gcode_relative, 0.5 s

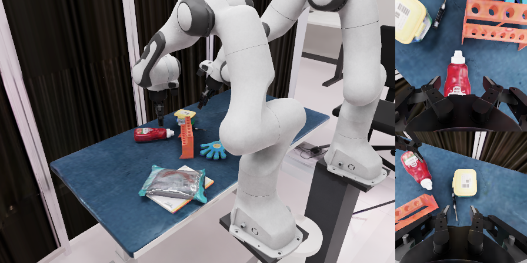R 564 12 132, 37 23 -90, 46 -89 -4, 40. L 604 216 93, -2 0 -100, -89 45 2, 85. Camera -463 809 735, 69 -52 -50, -60 -80 0

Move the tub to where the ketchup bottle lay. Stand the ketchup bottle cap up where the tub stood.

T1 G91 G1 X9.4 Y0.1 Z-23.7 A-0.1 B-1.0 C-0.1 S39.9
T2 G91 G1 X0.1 Y-0.1 Z1.5 A0.0 B-0.1 C0.0 S84.9
